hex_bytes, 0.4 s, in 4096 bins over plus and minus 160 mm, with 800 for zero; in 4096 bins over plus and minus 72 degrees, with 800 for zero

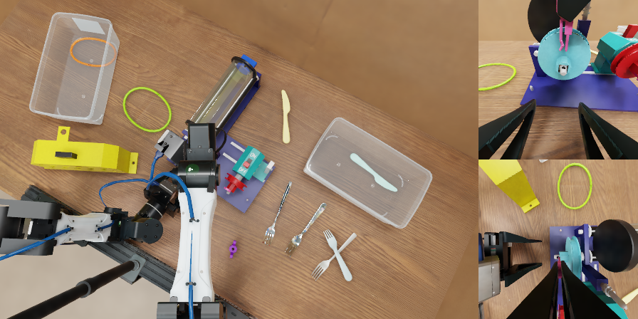R -132 804 126, -32 91 25, 58 -2 82, 5. L -171 896 83, 52 36 77, 82 1 -57, 59. Camera 959, 0 99 16, 100 0 0

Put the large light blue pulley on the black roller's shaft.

7F9802823808804808FFF8008008058028037FC5A6
